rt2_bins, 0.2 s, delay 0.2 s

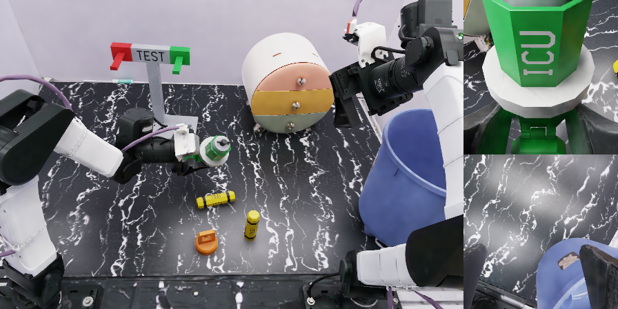R 261 -289 303, 64 24 -73, 47 -87 14, 85. L 324 5 97, 21 -96 -19, -88 -10 -47, 46. Camera -254 -10 708, 69 -6 -72, -2 -100 6

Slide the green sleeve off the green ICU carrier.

0 133 161 109 122 117 174 8 128 128 128 128 128 128 153
